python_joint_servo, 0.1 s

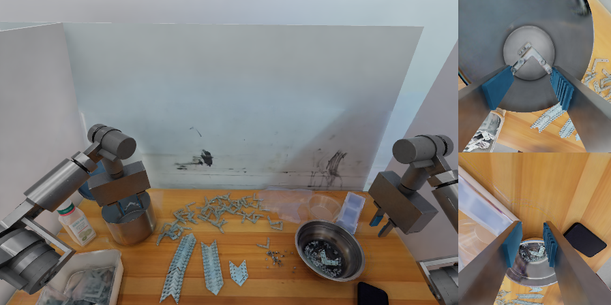R joints 158 -75 65 56 33 -116 -85, 444 -454 126, 1 0 -100, -99 -15 -1, 28. L joints -142 -90 125 -61 -22 102 -62, 521 313 123, 11 5 -99, 52 -85 1, 49. Torso joints 111. Base. Camera 53 0 691, 81 -1 -59, 0 -100 1
right.servo_j([2.753, -1.315, 1.129, 0.976, 0.574, -2.033, -1.489])
right.gripper.move(0.028)
left.servo_j([-2.485, -1.573, 2.180, -1.066, -0.392, 1.782, -1.077])
left.gripper.move(0.049)
torso.move(0.111)
base.move(0.000, 0.000, 0.000)

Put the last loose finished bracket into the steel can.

left.servo_j([-2.449, -1.592, 2.138, -0.913, -0.322, 1.628, -1.000])
left.gripper.move(0.007)
